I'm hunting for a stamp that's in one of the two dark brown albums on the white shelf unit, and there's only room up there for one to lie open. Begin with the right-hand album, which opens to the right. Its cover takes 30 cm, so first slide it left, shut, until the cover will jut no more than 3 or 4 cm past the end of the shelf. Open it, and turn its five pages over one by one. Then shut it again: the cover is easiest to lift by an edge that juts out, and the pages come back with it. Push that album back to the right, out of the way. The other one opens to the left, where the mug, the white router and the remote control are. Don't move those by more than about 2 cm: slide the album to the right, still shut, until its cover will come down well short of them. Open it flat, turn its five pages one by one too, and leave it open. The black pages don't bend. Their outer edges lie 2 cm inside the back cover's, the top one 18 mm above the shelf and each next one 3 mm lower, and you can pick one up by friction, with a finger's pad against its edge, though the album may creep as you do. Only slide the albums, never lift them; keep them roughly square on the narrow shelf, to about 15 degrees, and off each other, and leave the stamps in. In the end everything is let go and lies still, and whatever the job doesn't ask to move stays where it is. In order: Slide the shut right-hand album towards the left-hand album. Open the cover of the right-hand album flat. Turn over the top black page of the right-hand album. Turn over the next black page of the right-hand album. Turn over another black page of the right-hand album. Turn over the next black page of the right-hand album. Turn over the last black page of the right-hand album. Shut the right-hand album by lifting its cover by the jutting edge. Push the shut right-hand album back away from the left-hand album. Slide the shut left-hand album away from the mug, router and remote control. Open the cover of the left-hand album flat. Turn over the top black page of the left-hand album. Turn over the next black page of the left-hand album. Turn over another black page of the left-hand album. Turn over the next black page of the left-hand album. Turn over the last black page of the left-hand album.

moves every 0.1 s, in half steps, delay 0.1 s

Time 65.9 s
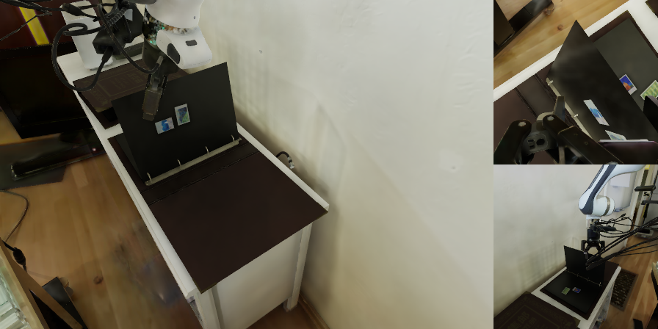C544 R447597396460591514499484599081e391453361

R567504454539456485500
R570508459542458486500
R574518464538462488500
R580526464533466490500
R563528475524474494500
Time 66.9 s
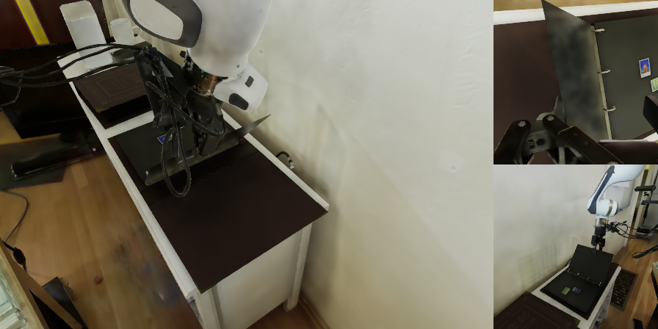C544 R468603376464589527463460584081e407460357

R547582482503490503500
R546588480503488503500e569584518
R538576488503490503500e558574514
R535582485503490503500
R532590482503490501500
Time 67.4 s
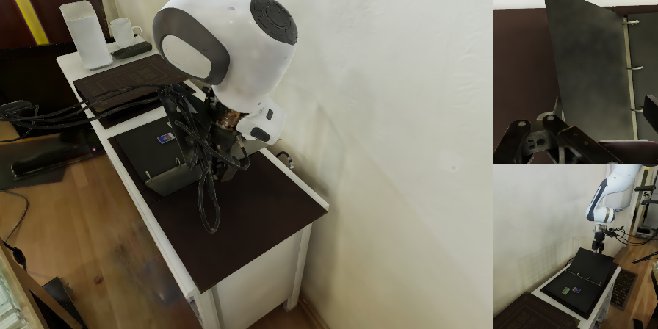C544 R474615370462589525460460582081e416470359

R530592483501490502500
R528602488503492501500
R525612493502494499500
R520592502504496498500
R519578503504496498500
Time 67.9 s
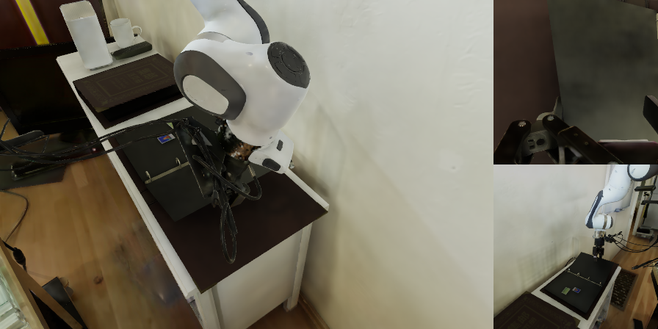C544 R477629365461589522458461582081e423480360

R518564506506496499500
R526546495506496499500
R532534484508498499500
R535510476508498499500
R533490475506498499500
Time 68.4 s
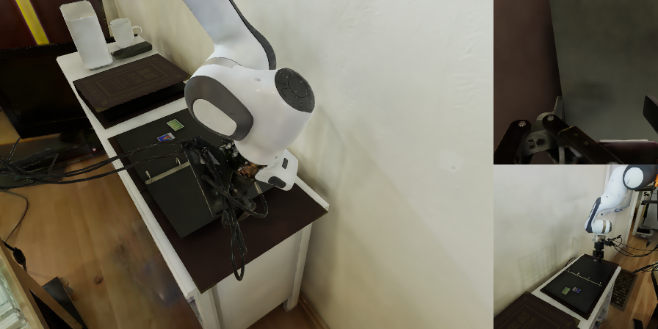C544 R480636363461590521457462582081e427487360

R517448493507496501500
R497412514505496502500
R465420539497500503500
R434438554485506504500
R407466562475510507500
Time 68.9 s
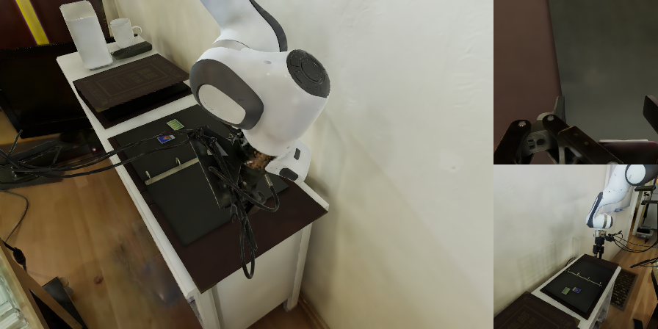C544 R484627362463590523459462583081e425482359

R399488563472510506500e430458556
R406500560470510502500e433468553
R413500555470512502500
R439498535480508500500
R447498538483508501500
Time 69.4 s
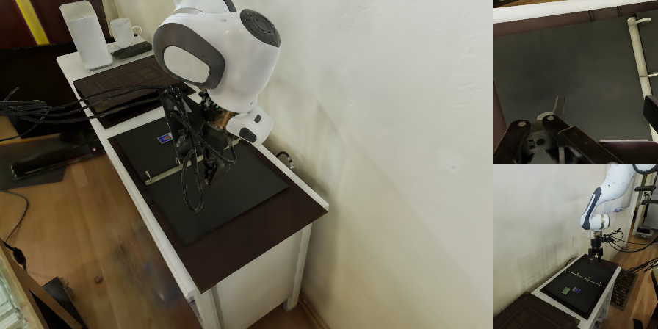C544 R468624376461592511466475591081e414475368

R446498543485508500500
R442498553483510501500
R452498545485506500500
R448500551485506500500
R447500555484506498500
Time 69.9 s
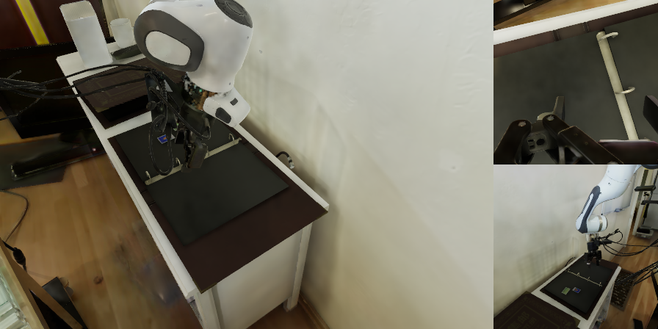C544 R458624386461592504471483594081e406473373

R444500561482508499500
R454502550487506499500
R453502553485506500500
R452502555485506500500
R449504563483508501500
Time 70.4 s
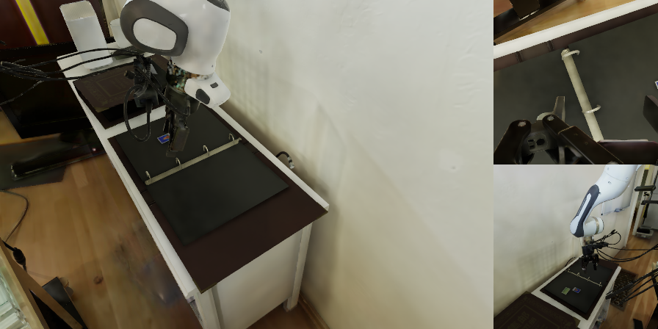C544 R448624397461592498476492597081e399473378

R460502554485506500500
R458504559485506500500
R457506562484506503500e475520528
R452508571482508503500e474526531
R461508556483506505500
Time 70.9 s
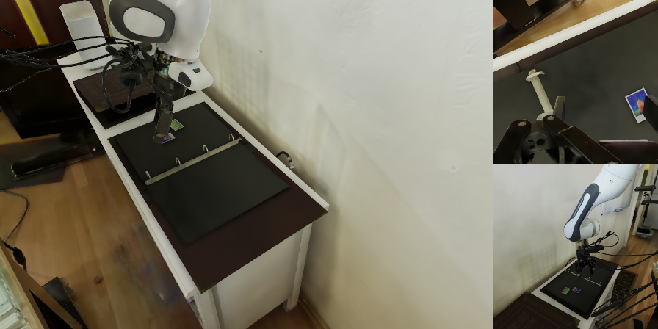C544 R439623409462592493482500598081e393473382

R459512557480506504500
R458516559478506505500
R455518563476506506500
R451530569480504504500
R450540571482504503500
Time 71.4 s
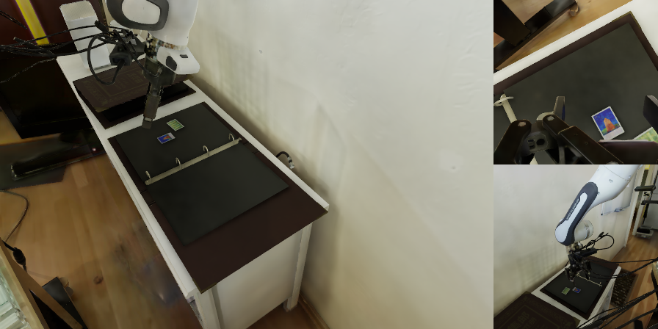C544 R431622421460591487488509599080e389475385

R453544564485502504500
R461558551489500505500
R470564541491498504500
R476566530493498505500
R481562526495500504500
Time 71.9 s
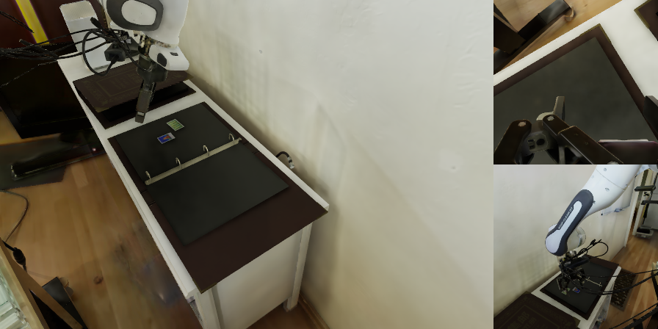C544 R423628432460590482489514598080e386482390

R485552522495500504500
R489548515
R494544511
R494542507
R493540505
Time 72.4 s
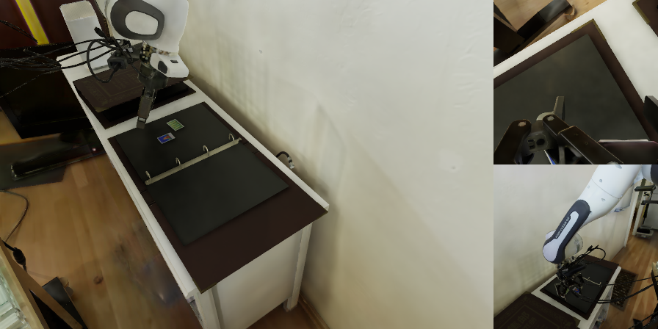C544 R422634434461590480489517598080e386488393

R495540504e513536510
R495540504e513536510
R498540505
R499534503
R500530504
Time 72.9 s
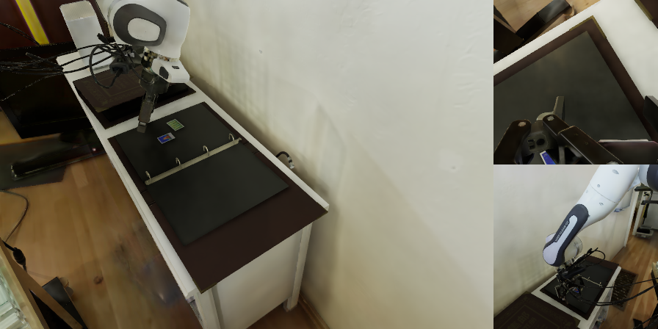C544 R422637434460589480489517598080e387490394

R498526505
R496524506
R495524504
R495524504
R496522502
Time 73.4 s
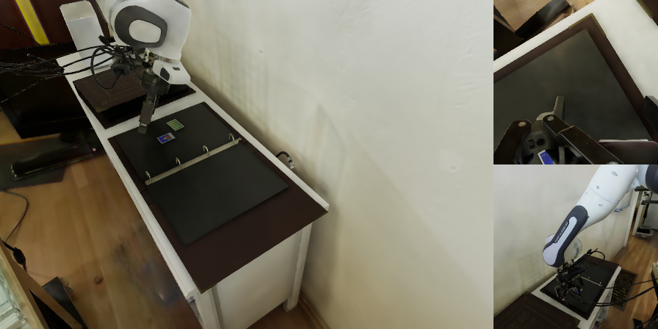C544 R422638434460589480489517598080e388491394

R497516503
R499508503
hold
R498494501
R497494499
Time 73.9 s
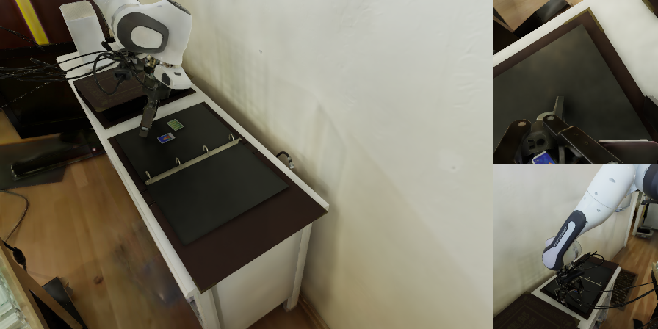C544 R422642435459589480489517598080e388494395

R498494496
R498494494
R498494494
R498494496
R498494496
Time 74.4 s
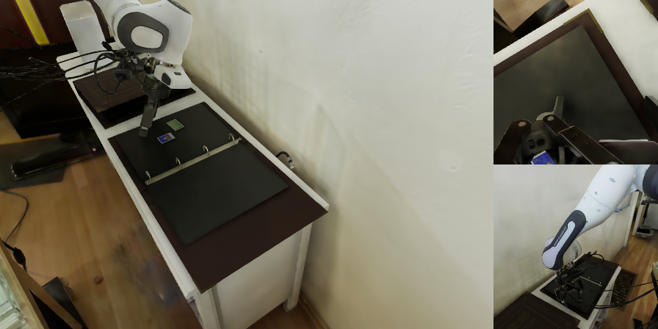C544 R421641435459589480489516598080e388494395

R499496498
R499496498
R497496499
R498496501
R498496501
R498496501
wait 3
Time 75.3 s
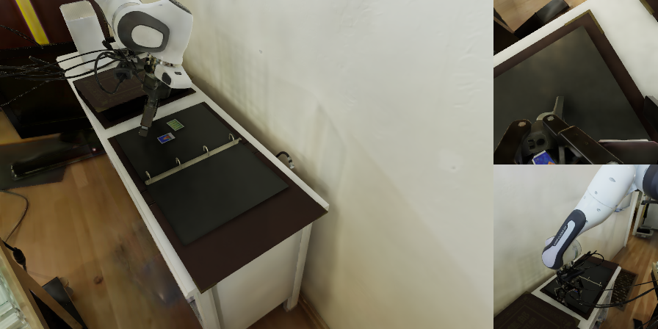C544 R422641435458589480489516598080e388494395

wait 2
R499504494
R502508490
R507506486498502501500
R512506482
R515504480497504499500
R515504480
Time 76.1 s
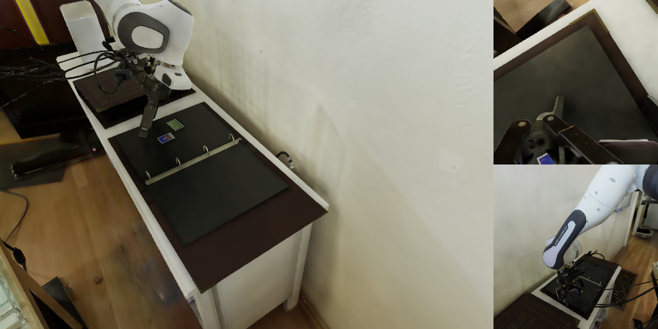C544 R422641433458589480489517598081e388494395

R513504484
R514504483
R514502481
R512500477
R509496476
R509494476497502499500
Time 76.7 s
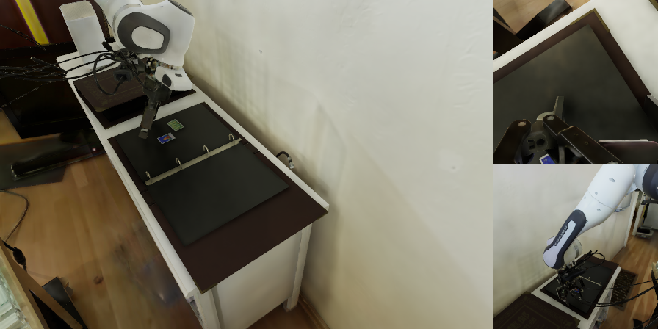C544 R422641432458588480490518598081e388493395

R508492477
R508490477
R508488477497502499500
R508486479
R508482479499502498500
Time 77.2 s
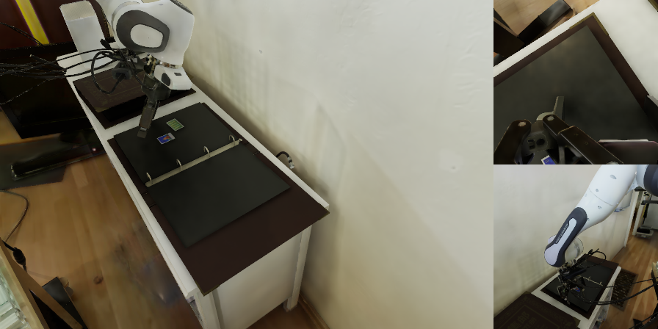C544 R422639431457588480491518598081e388491394

R508480479
R508478477499502498500
R508476477
R508474477499502498500
R507472475
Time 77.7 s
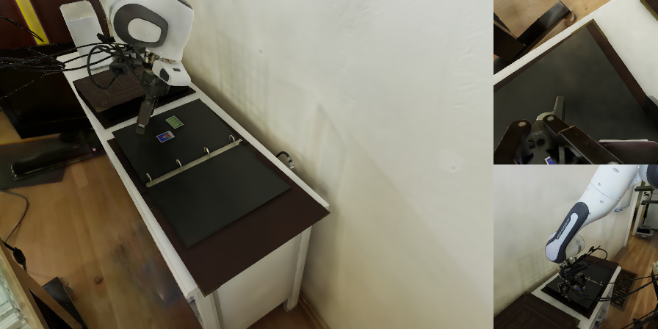C544 R422635430457588482493517598081e388488393

R508468473499504498500
R508464473
R509460470499506498500
R511456469501506497500
R511452469501506497500
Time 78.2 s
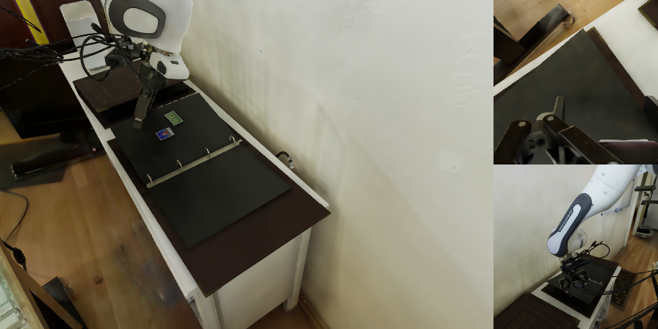C544 R423629429456589484495515599081e387482390

R512448467501508497500
R513444464501508497500
R514442461503510497500
R519440457503512497500
R519438453504512498500
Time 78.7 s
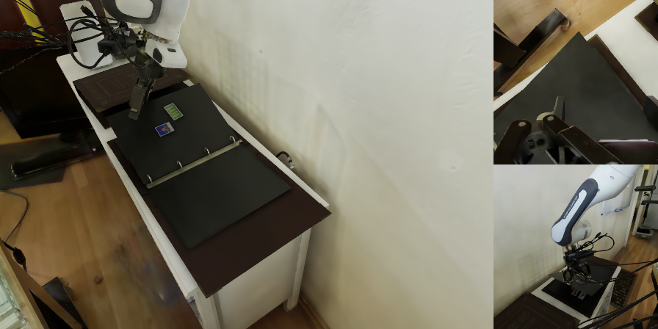C544 R424619426456589489500513599081e386473385

R524438449504514498500
R528438442504516498500
R530440439506518498500
R534442433506520498500
R533456436504518498500
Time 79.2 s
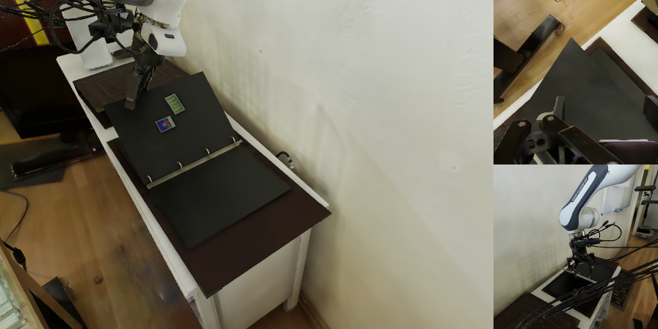C544 R428606419455589497510509599081e386463377

R531470441501516497500
R526484450501514497500
R523494457499510498500e514484472
R521502467497506497500
R522504471497504497500
